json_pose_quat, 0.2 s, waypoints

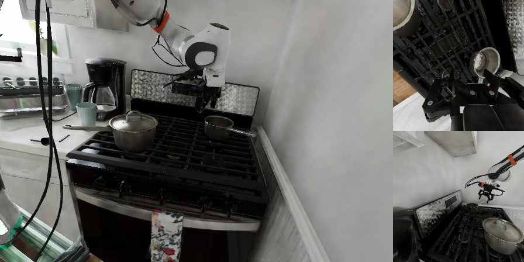R 651 -317 195, 29 11 -95, 94 -24 26, 88. Camera -111 -579 462, 85 33 -41, 41 -90 12
{"arm": {"position": [0.651, -0.317, 0.195], "rotation": [0.048, 0.772, 0.616, 0.152], "gripper": 0.088}}

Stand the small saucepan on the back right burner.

{"arm": {"position": [0.655, -0.318, 0.194], "rotation": [0.048, 0.772, 0.616, 0.153], "gripper": 0.087}}
